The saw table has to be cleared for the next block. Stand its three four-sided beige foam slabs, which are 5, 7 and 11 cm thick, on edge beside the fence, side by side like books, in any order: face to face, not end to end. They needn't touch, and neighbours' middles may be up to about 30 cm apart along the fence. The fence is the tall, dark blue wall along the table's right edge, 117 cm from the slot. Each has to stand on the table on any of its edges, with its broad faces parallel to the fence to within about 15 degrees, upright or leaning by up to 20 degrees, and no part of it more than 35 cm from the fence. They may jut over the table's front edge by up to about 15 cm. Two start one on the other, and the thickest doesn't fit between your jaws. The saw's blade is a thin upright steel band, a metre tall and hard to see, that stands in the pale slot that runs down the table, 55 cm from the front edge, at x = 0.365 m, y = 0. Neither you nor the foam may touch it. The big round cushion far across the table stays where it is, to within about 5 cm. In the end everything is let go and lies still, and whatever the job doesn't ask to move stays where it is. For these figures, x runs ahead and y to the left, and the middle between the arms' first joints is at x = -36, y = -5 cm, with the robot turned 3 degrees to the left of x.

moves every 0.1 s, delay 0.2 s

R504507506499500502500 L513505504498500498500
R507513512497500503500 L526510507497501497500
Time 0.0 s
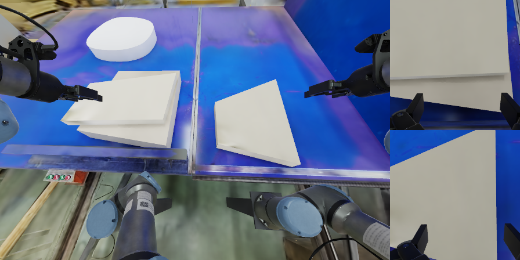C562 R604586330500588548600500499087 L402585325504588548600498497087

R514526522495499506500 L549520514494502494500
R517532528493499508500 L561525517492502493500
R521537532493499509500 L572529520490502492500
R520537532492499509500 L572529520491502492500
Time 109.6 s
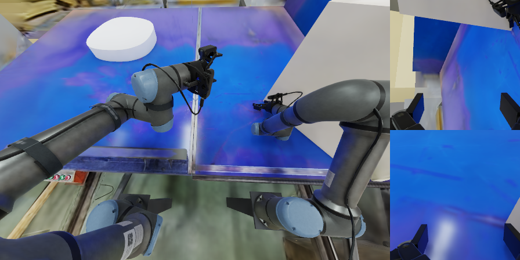C562 R611684406477556579596499528087 L520579361571529564487595471087

R504499503501500498500
R505499504
R504500503
R505499504500501499500
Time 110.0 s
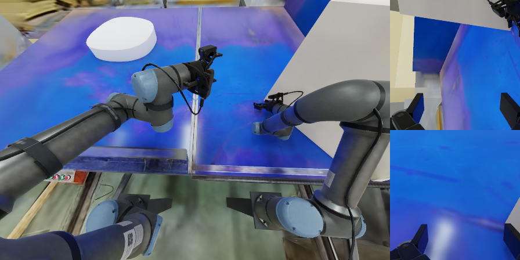C562 R613683407478556580596497528087 L520579361571529564487595471087

R504499503
R505499504500500498500
R504499504
R505498504
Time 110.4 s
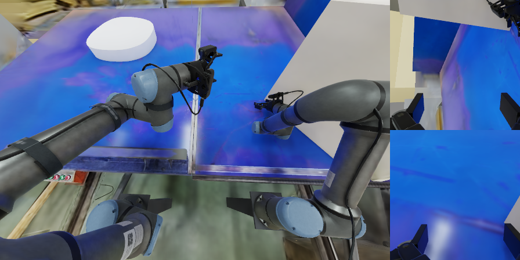C562 R614683408479556580596496528087 L520579361571529564487595471087

R505498504501501499500
R505499503
R505499504
R504499503500500499500
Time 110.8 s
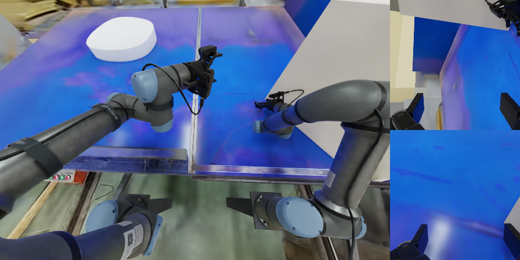C562 R616683409480556580596495528087 L520579361571529564487595471087

R504499504
R505500503500500498500
R506499504
R505499503
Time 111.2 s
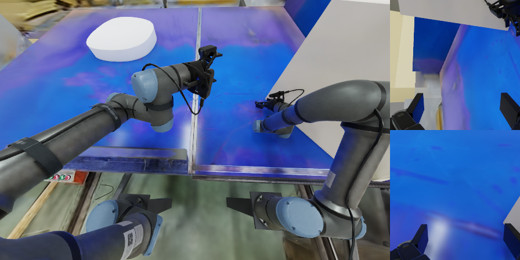C562 R617683410481556580596493528087 L520579361571529564487595471087

R505499504501500499500
R504499503
R505499504500501498500
R505499503
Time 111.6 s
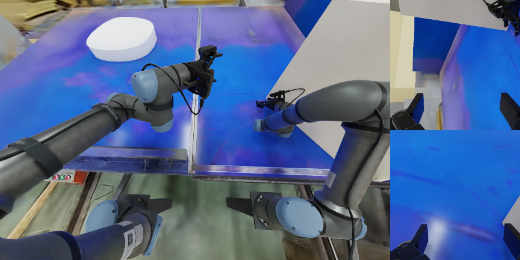C562 R618683411482556581596492527087 L520579361571529564487595471087

R505499504
R505498503501500499500
R505498504
R505499503
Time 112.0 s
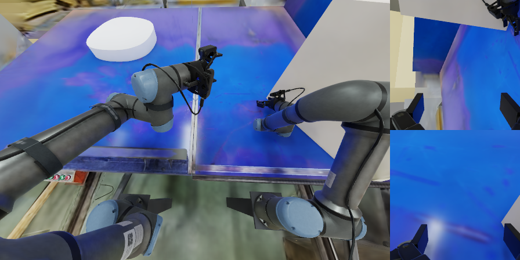C562 R620683412483557581596490527087 L520579361571529564487595471087

R505499504500500499500
R504500503
R505500503500500498500
R505499503
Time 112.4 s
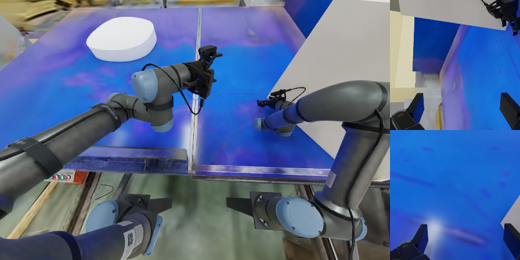C562 R621682413484556581596489527087 L520579361571529564487595471087

R505499503
R505499504500501499500
R504500503
R504500502
